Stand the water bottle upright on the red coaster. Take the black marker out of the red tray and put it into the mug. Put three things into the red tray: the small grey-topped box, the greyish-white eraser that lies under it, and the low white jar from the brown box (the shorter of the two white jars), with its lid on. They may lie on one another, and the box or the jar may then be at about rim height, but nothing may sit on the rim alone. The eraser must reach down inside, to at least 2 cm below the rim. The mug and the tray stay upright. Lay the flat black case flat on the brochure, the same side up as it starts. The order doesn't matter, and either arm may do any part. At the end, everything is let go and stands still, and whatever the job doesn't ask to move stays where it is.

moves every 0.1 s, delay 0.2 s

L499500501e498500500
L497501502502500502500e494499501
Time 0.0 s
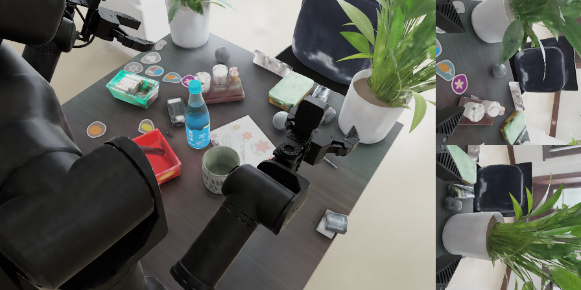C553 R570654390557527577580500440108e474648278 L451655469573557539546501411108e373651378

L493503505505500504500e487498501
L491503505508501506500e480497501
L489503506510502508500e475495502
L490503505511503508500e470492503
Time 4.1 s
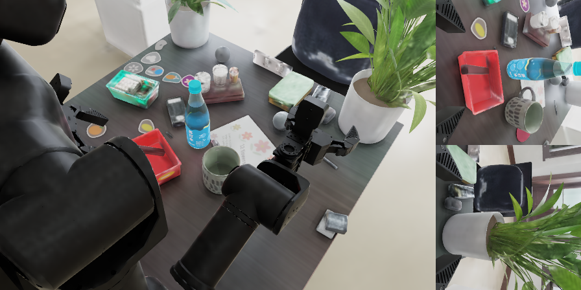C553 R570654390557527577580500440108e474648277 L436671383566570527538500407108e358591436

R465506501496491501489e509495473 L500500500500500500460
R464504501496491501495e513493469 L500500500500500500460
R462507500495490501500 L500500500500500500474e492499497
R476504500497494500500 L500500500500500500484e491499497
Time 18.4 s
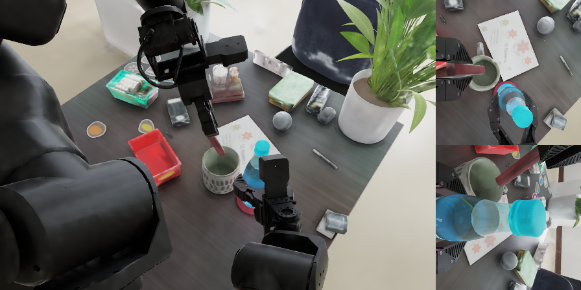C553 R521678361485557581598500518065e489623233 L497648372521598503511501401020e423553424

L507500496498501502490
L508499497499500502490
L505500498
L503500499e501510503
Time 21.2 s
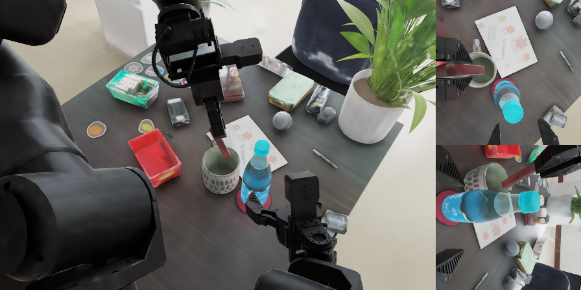C553 R531671345486561578599503515096e489615226 L500648371517598502510500401020e427562424

R523497493485508499500 Le498515505
R528499494485508499500
R532501495485508499500
R534503495485508500500 L500511501
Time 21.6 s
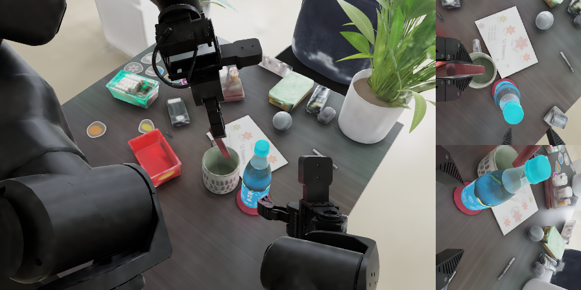C553 R540672340495578563600505502096e499612230 L500648371517598502510500401020e427565425

R536503496484508500500 L501524502
R536503496485508500500 L498535500e502529502
R534502498487508499500 L498537500e502531502
R524501499491505499500 L498526498
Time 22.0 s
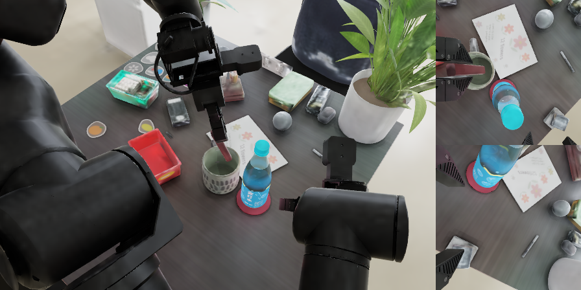C553 R553674337500590543599505488096e514610240 L501656372518598503510501401020e427569425

R520500500492504500500e521490522 L498519499
R520502497491505500500e520489523 L499517500
R521501497492505500500 L498517500
R516501499494504500500 L498514500
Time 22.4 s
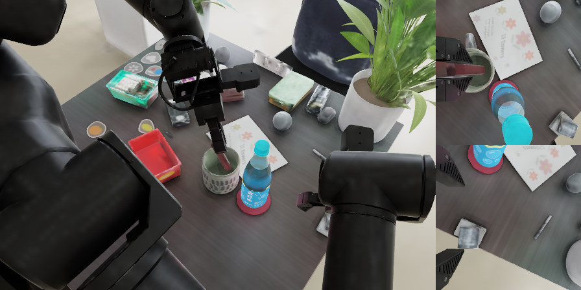C553 R562676335503595530598503480096e523608251 L501665371518598502510500401020e428576425

R512501500495503500500 L498513500
R508501500496502500500 L499511500e499516501
R508501498497502500500 L499510499e498516501
R508501498497502500500 L499508498
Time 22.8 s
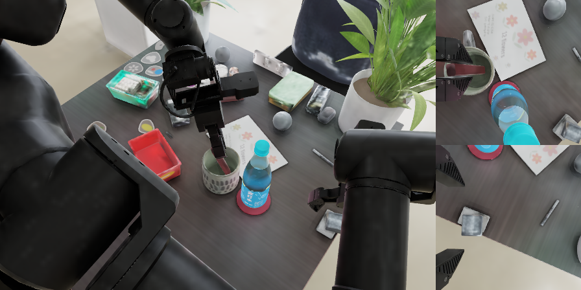C553 R567676335504597522597502475096e528605257 L501669372518598502510501401020e428579425

R507501498497502500500 L499507500
R508500498497502500500 L499507500
R507501497497502500500 L499508500
R505501498 L498506500
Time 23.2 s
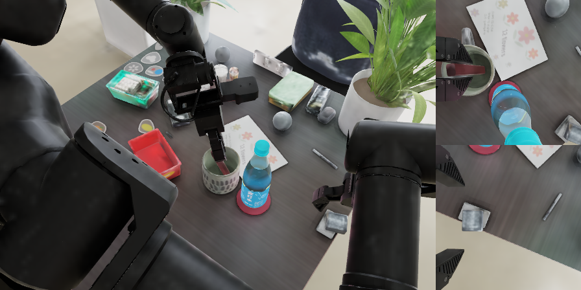C553 R569677334504598518596501473096e530602260 L501672371518598502510500401020e428582425

R502500498 L498504500
L499502500
L499502500
L499502500
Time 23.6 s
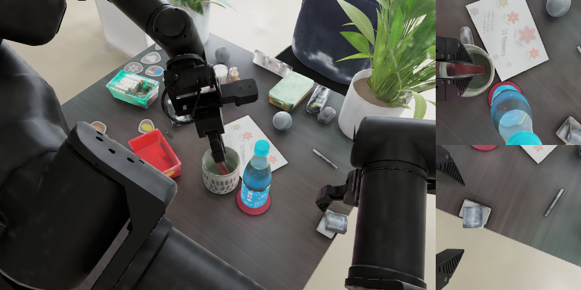C553 R570677334504598517596500472096e531601261 L501673371518598502510500401020e428583425

L498502500
hold
hold
hold
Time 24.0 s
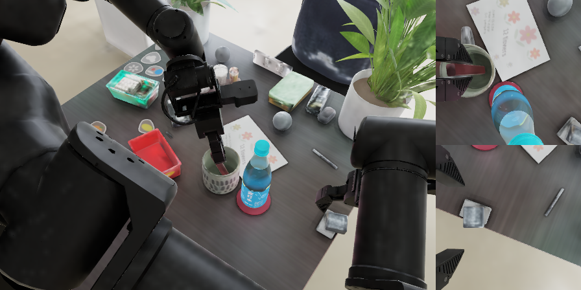C553 R571677334505598517596500472096e531601261 L501673371517598502511500401020e428583425

hold
R501500500500500500478 L500500500500501500540
R501500500500500500478 L500500500500501500540
R500500501500500500482 L501500500500500500540
R500500501500500500492 L501500500500500500521
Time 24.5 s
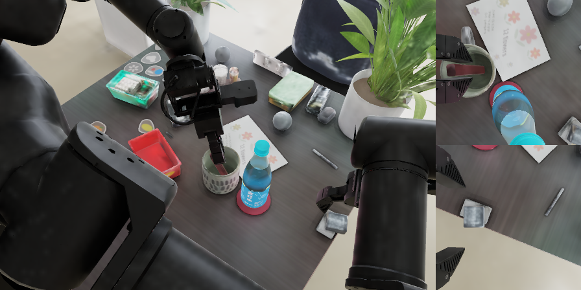C553 R571677334505599517596500472081e531601261 L501673371517598502510500400043e428583425

L501500500500500500509
L500500500
hold
hold
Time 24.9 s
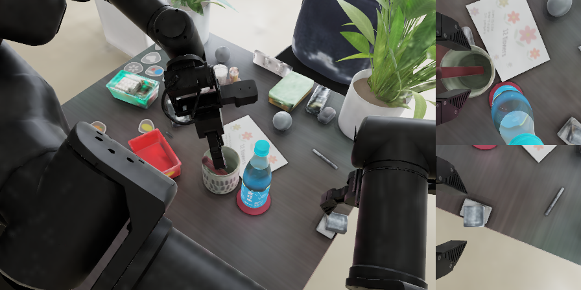C553 R571677334505599517596500472074e532601261 L501673371517598502510500400064e428583425

hold
L497486505
L494473511
L499478511
Re503490497 L494491516500504499500
Re504487497 L487496523499509499500
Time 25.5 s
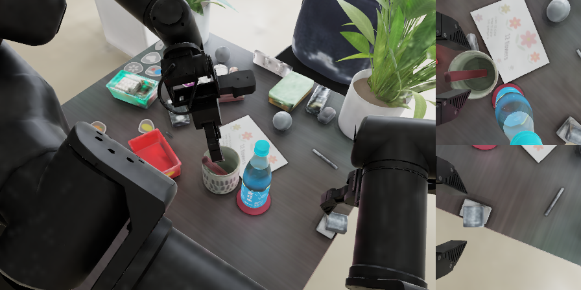C553 R571677334505599517596500472074e532600261 L500667374517598502510500400064e425580427

R504499497 L489498526500513499500
L492500519500517499500
L492502521500518499500
Re503487497 L490503525500517499500
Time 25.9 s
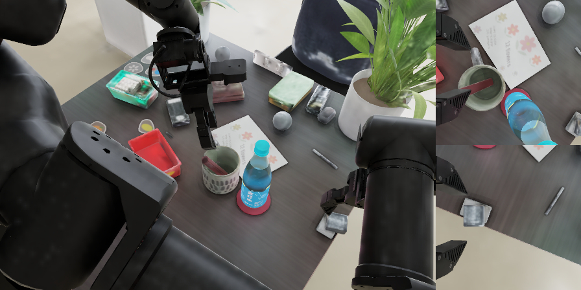C553 R571677334505599516596500472074e533598261 L495667382518598497489499401064e419578431

Re504485497 L487506528499516499500
R504499497 L485509529499517499500
L490505516499510500500
L489505514499510500500
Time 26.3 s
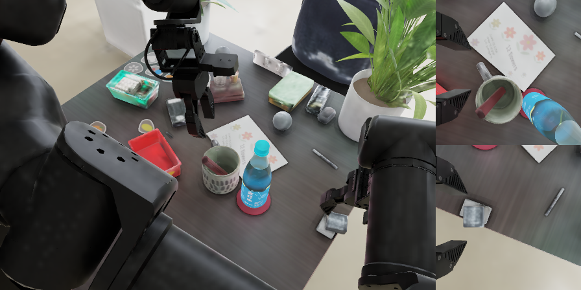C553 R571677334505599516596500472074e533595260 L490669394518598492463499407064e414578434

L486508524499515499500
Re503488497 L488506518500509500500
Re503488497 L488507517500510500500
R502499497 L486509525499516499500
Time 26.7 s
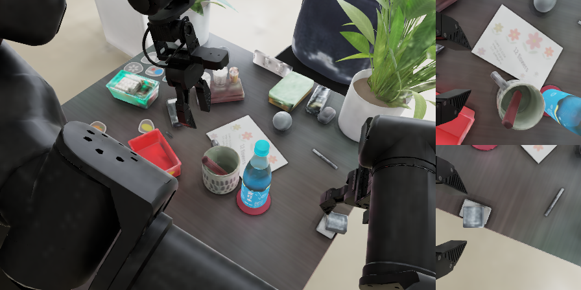C553 R570677335504598517596501472074e533594260 L486671401517598488450498413064e406578437

R499500500 L486507520500510500500
L486508518500510500500
L486508525500516499500
L486508521500509501500
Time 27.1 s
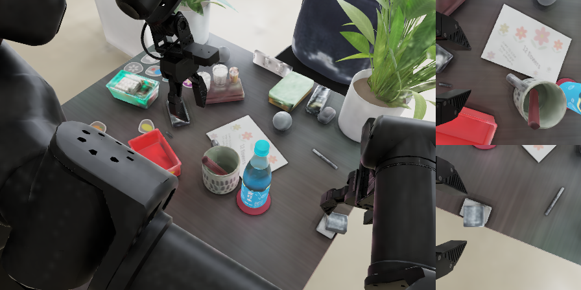C553 R571677334504599516596500472074e534592260 L482673408517597483434499425064e400576439

Re502490499 L487508521500509500500
Re502490499 L486509527500516499500
R503500498 L487508522500509500500
R500511502 L488508521500509500500
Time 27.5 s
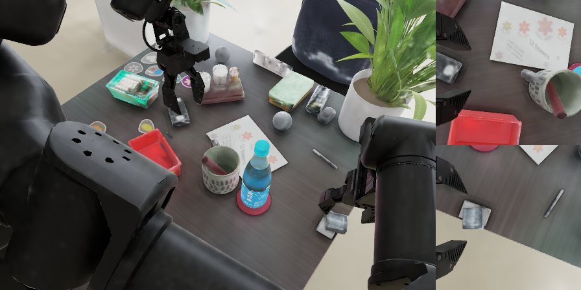C553 R571677334505599516596500472074e534591260 L477677418514597480420499440064e395575440

R498521504 L487508526500515499500
R497518502 L488508523500509500500
R497516501 L490507518500507500500
R499517502 L490507517500509500500
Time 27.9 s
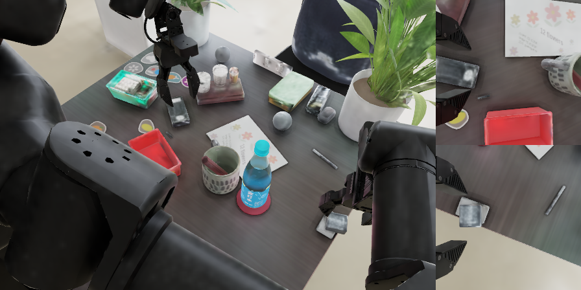C553 R571681335505598517596500472074e534592261 L473679425512597478412500452064e392575440

R497517502 L489508518500507501500
R498514501 L491507514499506500500
R499508501e502495502 L494505509500504500500
R499508500e502495502 L494504507500503501500
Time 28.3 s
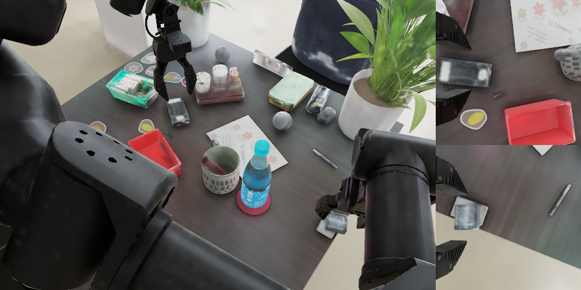C553 R571688336505598517596500472074e534594262 L470681432509597476407500464064e391577441

R502507500 L496503505500503500500
R502507500 L496504507500503500500
R500508501 L495504506
R499508501 L495504506500502500500
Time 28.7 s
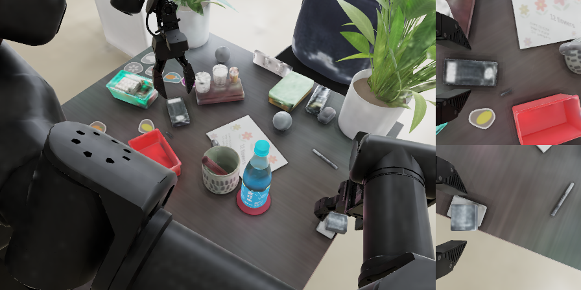C553 R571690336505598517596500472074e534594263 L468681435508597475405500469064e391577441

R499508500 L496504504500503500500
R500507500 L496504505
R500504500 L497503503
R499502500 L497502501
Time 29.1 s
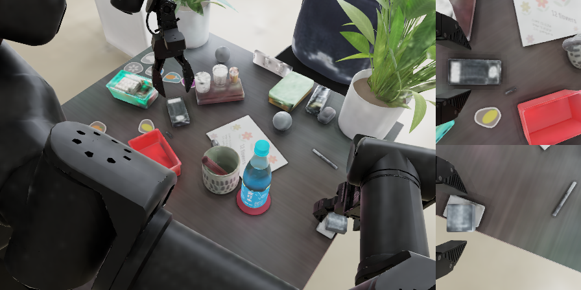C553 R571693337505598517596500472074e534595263 L468682437508597475404501472064e391578441

L498502500
L498502500
L498501500
L498501500
hold
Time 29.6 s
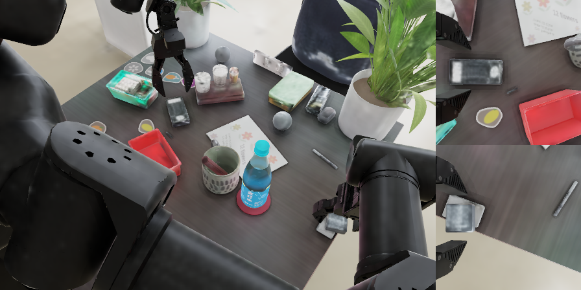C553 R570694337504599517596501472074e534596264 L467682437508597475404500472064e391578441

hold
hold
hold
hold
